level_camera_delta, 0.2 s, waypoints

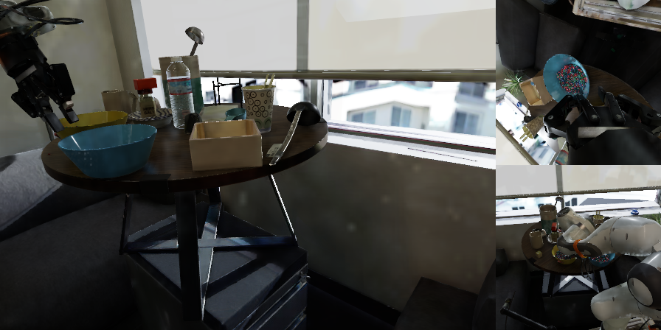R -369 121 587, 41 91 -11, -88 42 23, 43. Camera 216, -2 37 93, 100 5 0

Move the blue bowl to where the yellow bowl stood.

R515535500501498499499
